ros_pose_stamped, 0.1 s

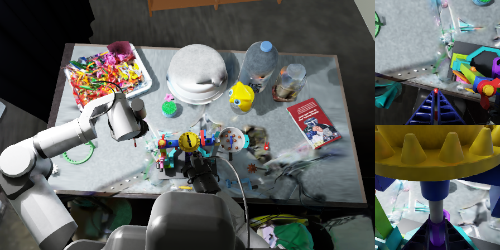R 433 -19 172, 87 40 -29, 42 -91 1, 20. L 418 185 342, 22 6 -97, 30 -95 1, 6. Camera 39 -12 1326, 40 0 -91, 5 -100 2
right_pose: {position: {x: 0.4334, y: -0.0191, z: 0.1716}, orientation: {x: -0.785, y: -0.176, z: -0.580, w: 0.127}}
right_gripper: {position: 0.0198}
left_pose: {position: {x: 0.4175, y: 0.1847, z: 0.3419}, orientation: {x: -0.982, y: -0.151, z: -0.113, w: 0.011}}
left_gripper: {position: 0.0065}

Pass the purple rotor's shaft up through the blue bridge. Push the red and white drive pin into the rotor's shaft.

right_pose: {position: {x: 0.4339, y: -0.0186, z: 0.1801}, orientation: {x: -0.784, y: -0.176, z: -0.582, w: 0.128}}
right_gripper: {position: 0.0052}
left_pose: {position: {x: 0.4174, y: 0.1848, z: 0.3417}, orientation: {x: -0.982, y: -0.150, z: -0.114, w: 0.011}}
left_gripper: {position: 0.0000}
